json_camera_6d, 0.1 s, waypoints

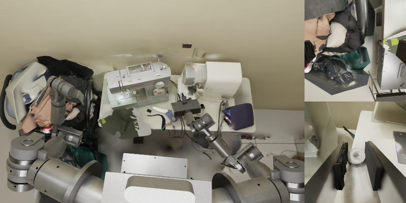R 184 -40 1422, -15 -63 76, 99 -15 6, 18. L -470 6 1326, 1 34 94, 99 12 -6, 96. Camera 1458, 1 -35 -94
{"right": {"position": [0.184, -0.040, 1.422], "rotation": [-0.076, -0.760, -0.645, 0.986, -0.154, 0.065], "gripper": 0.018}, "left": {"position": [-0.470, 0.006, 1.326], "rotation": [0.135, -0.934, 0.330, 0.991, 0.123, -0.058], "gripper": 0.096}}

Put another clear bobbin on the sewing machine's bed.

{"right": {"position": [0.184, -0.041, 1.406], "rotation": [-0.079, -0.763, -0.641, 0.985, -0.158, 0.067], "gripper": 0.014}, "left": {"position": [-0.470, 0.006, 1.326], "rotation": [0.135, -0.934, 0.330, 0.991, 0.123, -0.058], "gripper": 0.096}}
